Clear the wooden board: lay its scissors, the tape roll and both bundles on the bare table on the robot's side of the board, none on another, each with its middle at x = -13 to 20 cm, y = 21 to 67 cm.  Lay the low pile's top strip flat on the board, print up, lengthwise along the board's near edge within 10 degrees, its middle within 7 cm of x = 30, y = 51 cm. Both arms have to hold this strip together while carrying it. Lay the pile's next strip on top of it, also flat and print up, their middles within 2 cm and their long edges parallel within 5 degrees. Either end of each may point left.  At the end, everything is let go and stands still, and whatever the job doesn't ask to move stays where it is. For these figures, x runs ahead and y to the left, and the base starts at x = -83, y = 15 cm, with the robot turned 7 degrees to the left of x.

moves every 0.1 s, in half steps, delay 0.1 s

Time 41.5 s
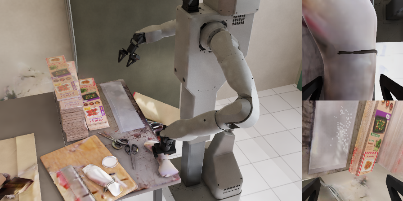C534 R449782775449577462438436454089e580726826 L514826589490595530595501530078e600713533 E503557

hold
hold
hold
hold
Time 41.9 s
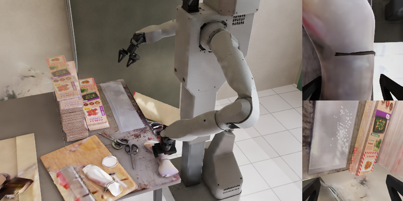C534 R449782775449577462438436454089e580726826 L515826590490595531596500530078e601712532 E503557

hold
hold
hold
hold
L497496501
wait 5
L502482494
L504468491
L501440477
L493416463498498499500
L452424442494490500500
L419446433492484499500
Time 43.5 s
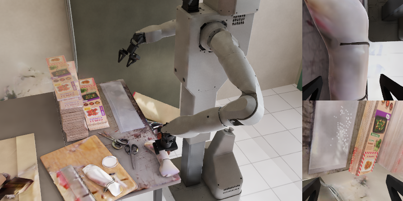C534 R449782775449577462438436454089e580726826 L514814584492595530595498532079e601708531 E503557

L386472430492480499500
L370482437493478497500
L364488436493478497505e421546514
L364486436492478499505e417546518
